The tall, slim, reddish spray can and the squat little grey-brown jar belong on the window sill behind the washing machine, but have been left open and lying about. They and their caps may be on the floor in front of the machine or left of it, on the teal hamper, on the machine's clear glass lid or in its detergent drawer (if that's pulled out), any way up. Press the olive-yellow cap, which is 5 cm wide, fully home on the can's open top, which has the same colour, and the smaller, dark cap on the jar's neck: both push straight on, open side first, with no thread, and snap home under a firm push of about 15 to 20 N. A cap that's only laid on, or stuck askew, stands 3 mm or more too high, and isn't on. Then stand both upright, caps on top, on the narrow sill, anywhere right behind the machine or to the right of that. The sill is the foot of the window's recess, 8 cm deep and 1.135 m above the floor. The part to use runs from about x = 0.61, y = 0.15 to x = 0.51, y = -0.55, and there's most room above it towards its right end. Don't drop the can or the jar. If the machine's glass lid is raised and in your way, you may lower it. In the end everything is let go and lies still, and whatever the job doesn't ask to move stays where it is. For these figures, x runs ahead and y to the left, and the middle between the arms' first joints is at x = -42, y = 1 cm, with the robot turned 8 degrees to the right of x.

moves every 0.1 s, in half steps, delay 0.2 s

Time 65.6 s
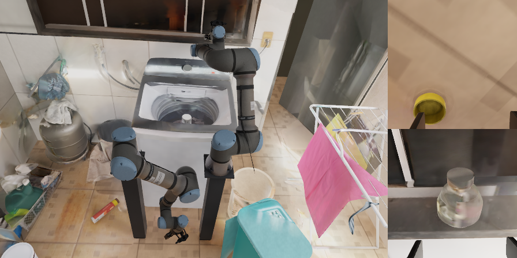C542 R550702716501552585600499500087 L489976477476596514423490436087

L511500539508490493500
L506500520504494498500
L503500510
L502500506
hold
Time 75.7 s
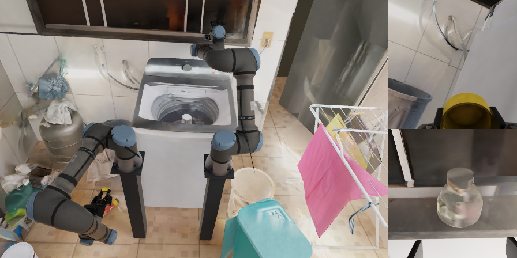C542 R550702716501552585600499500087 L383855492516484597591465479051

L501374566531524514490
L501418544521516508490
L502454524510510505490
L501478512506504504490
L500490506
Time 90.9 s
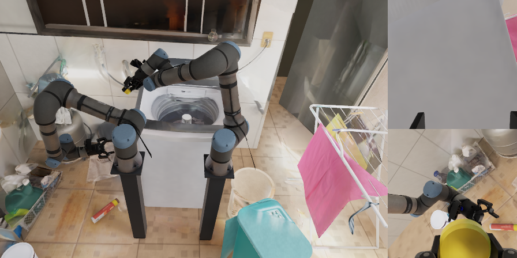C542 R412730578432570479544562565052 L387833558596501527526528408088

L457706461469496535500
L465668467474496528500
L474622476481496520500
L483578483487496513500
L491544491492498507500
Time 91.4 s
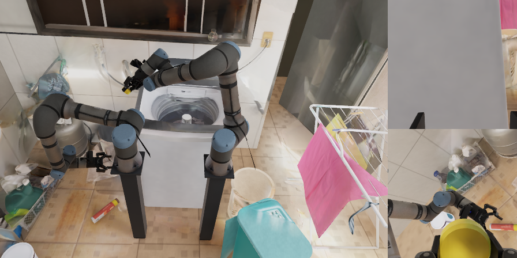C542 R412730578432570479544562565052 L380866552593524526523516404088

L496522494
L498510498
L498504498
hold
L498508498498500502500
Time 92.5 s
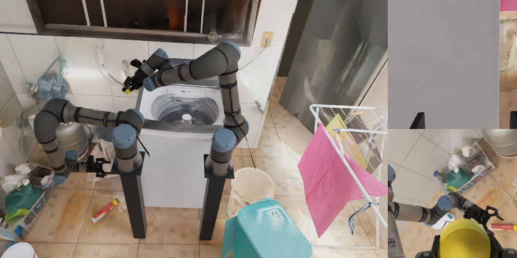C542 R412730578432570479544562565052 L377880549591534526523511403088

L452714472465482543500
L447730468462478547500
L443736464458474551500
L441738463456468554500
L441732461456464556500
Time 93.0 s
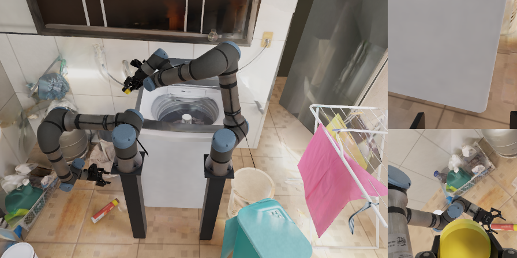C542 R412730578432570479544562565052 L371909546580555525529500404088

L443722460458460557500
L445706460460458557500
L449686460464456555500
L455664459468454555500
L461640461472454550500
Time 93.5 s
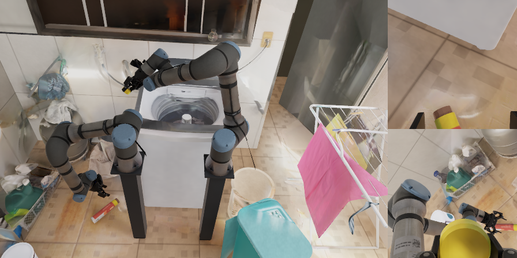C542 R412730578432570479544562565052 L362944540556580522548490413088

L469618464476456548500
L475594468479460542500
L482574471485466537500
L488554477488472529500
L493536483492480523500
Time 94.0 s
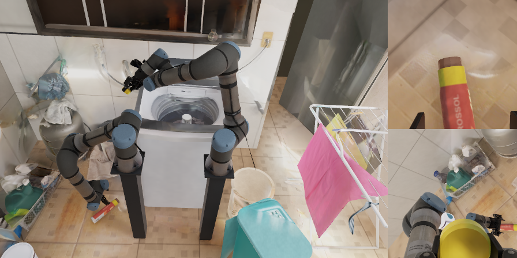C542 R412730578432570479544562565052 L356965534528594519569494428088

L495522490495486514500
L498512494497492508500
L498506498
hold
hold
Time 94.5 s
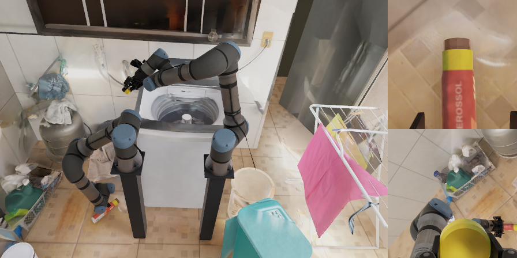C542 R412730578432570479544562565052 L355970531516597517576499435088

hold
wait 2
L502510506
L505520510
L507530513
L509538517
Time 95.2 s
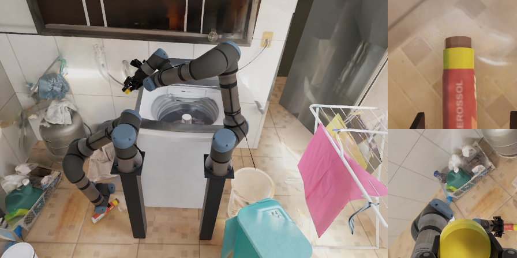C542 R412730578432570479544562565052 L355970531515598516577499436088

L507534515
L509536517
L509536517
L510540519
L510542519
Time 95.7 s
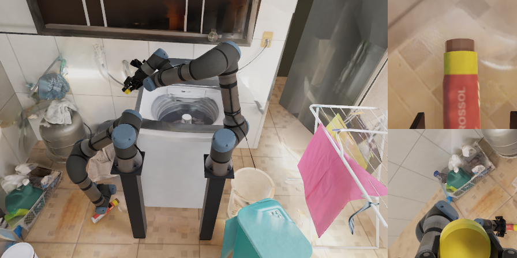C542 R412730578432570479544562565052 L356975533515598516577499436088

L507536517
L507538513
L507538511
L509542509
L509544509
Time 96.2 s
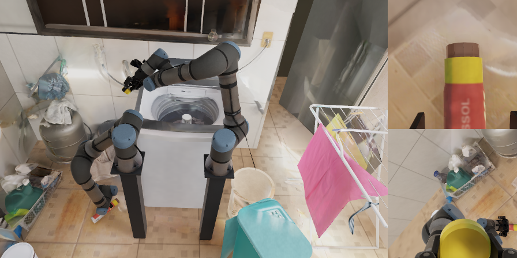C542 R412730578432570479544562565052 L357981536515598516577499436088

L509546509
L509548509
L509548509
L507540508
L507534508
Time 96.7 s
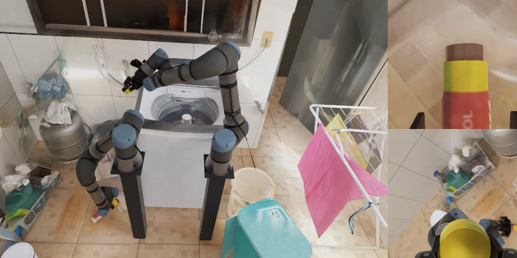C542 R412730578432570479544562565052 L358988537515598516577499436088

L504530506
L504522504
L502514504
L502508502502498500460
L502504502502498500460
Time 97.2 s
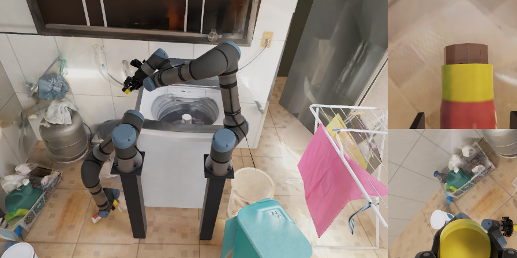C542 R412730578432570479544562565052 L359993538515598516577499436088

L502502500500500500460
hold
L500500500500500500460
L500500500500500500460
L500500500500500500460
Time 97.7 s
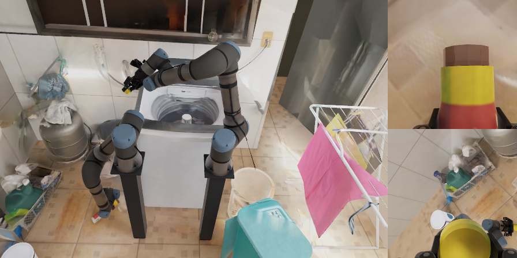C542 R412730578432570479544562565052 L359994539515597517577499436054

L500500500500500500460
L500500500500500500460
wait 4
L500474500
L500450500
L498426500
L494408500
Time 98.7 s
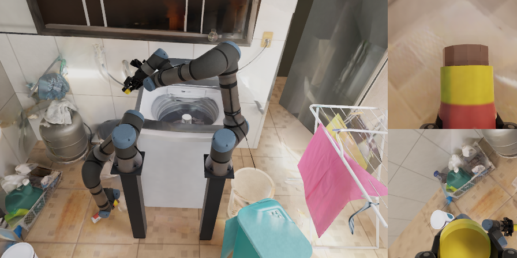C542 R412730578432570479544562565052 L360993539515597517577499436048

L494424500
L496446500
L496468500
L496482500
L496490500
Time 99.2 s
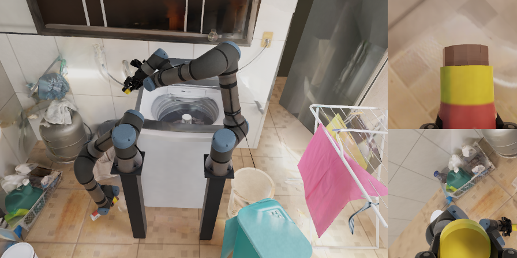C542 R412730578432570479544562565052 L360983539515597517577499436048

L494494500
L494496500
L496498500
hold
hold
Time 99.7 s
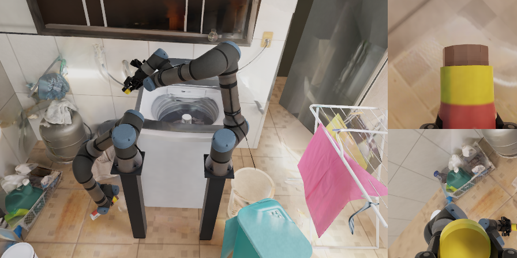C542 R412730578432570479544562565052 L359981539515597517577499436048

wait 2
R516462545508504505490
R568364653533516513490
R566364651533516513490
R651250757562528519490
R631292708551524514490 L504502500
R609336660541518511490 L504502500
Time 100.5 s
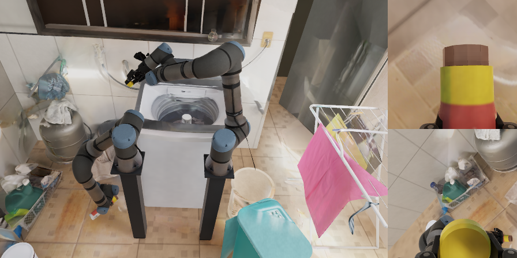C542 R416723587429569486544559568052 L359981539514598517577500436048

R686260700559528509490
R654308652547524506490
R628344620539520505490
R685292636550526502490
R646340601538520501490
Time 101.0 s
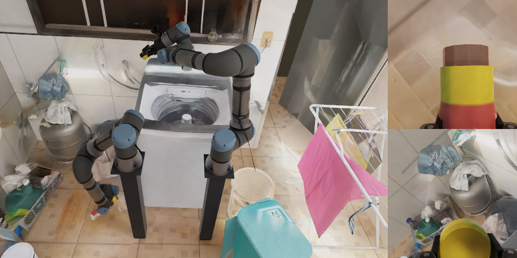C542 R438689619424563515550542576052 L359981539515597517577499436048

R662330598540522501490
R619376565528516500490
R582418542520510498490
R548452522512506499490
R525476512506504500490
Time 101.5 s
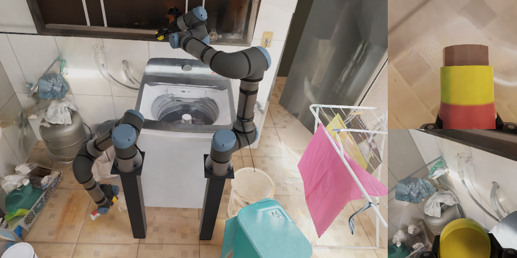C542 R460665634426557535558527577052 L359981539515597517577499436048

R512488505
R506494504
R504496502
hold
hold
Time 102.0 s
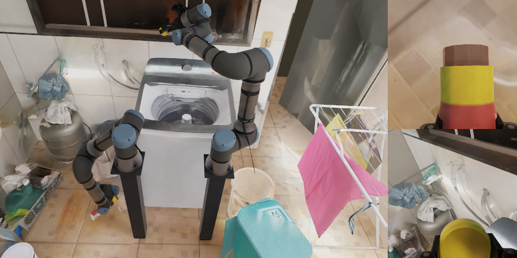C542 R464660636427556539559524577052 L359981539515597517577499436048

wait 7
L489490507502498502490
L456464526504494506490
L412422557511488511490
L365368597518482519490
L328306640526476524490
L357332622524480520490
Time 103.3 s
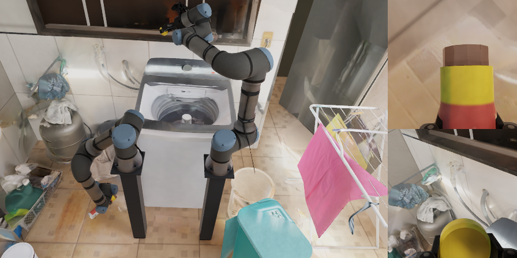C542 R465660636427556539560524577052 L354977541512597519578502438048

L347284652532476524490
L393334617523482516490
L386278651533480517490
L419326617525486514490
L414260655535484515490
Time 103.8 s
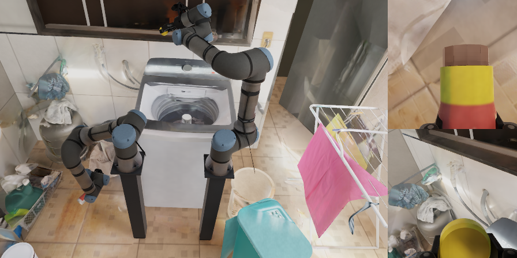C542 R464660636427556539560524577052 L332950560498595532584519449048

L439310621529488512490
L444246657539486511490
L463300621531490508490
L476242650539490507490
L487300613529494506490
